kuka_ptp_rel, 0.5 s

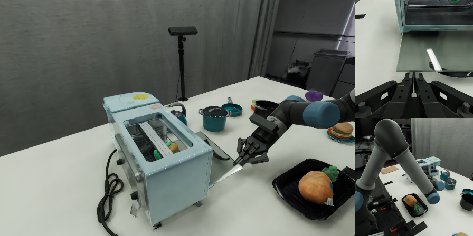R joints -203 -54 114 -125 -38 -120, 562 115 39, 7 83 -55, 100 -9 -1, 2. Camera 280 555 508, 71 -48 -51, -57 -82 -2

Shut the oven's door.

PTP_REL {A1 0.23, A2 -3.02, A3 -0.06, A4 2.77, A5 0.09, A6 0.35}
GRIP(1.9)
